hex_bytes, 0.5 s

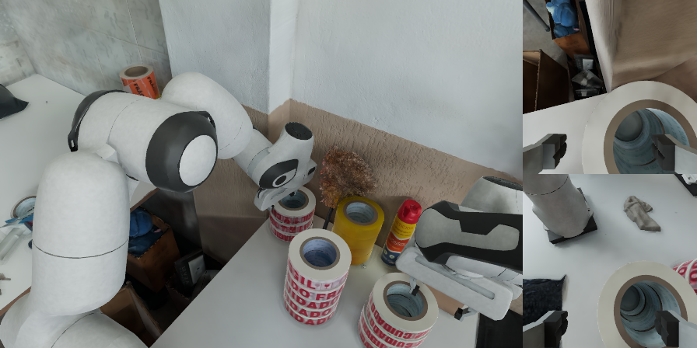R 363 654 350, -17 96 -23, -80 0 60, 77. L 63 727 716, -10 98 16, 77 -2 64, 75. Camera 873, 0 66 75, 100 0 0

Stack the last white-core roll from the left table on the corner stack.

8008008008008008000009472866B07C17F37E6015
